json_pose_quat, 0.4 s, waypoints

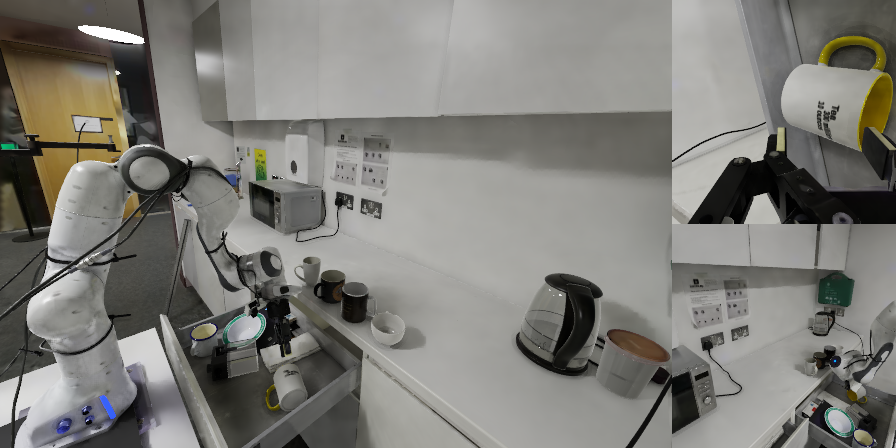R 428 -203 -74, -21 -65 -73, 22 69 -69, 62. Camera 74 -788 571, 64 70 -31, 74 -67 4
{"arm": {"position": [0.428, -0.203, -0.074], "rotation": [0.059, -0.144, -0.918, 0.364], "gripper": 0.062}}

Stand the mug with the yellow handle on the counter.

{"arm": {"position": [0.421, -0.226, -0.112], "rotation": [0.061, -0.146, -0.918, 0.363]}}
